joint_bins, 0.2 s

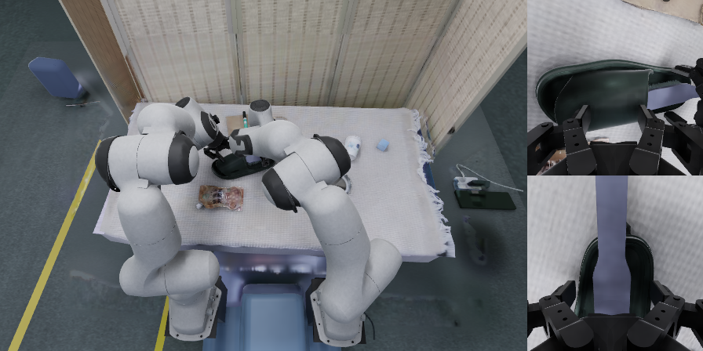R joints 44 38 -18 -107 18 142 40, 565 36 41, 0 0 -100, -94 -35 0, 83. L joints 7 20 -9 -127 -33 141 -39, 536 170 93, -2 -39 -92, 32 -87 36, 54. Camera -175 -8 1212, 48 2 -88, 3 -100 -1

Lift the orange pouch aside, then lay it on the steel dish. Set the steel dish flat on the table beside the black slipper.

128 111 125 118 121 122 119 255 130 101 130 98 144 135 171 255
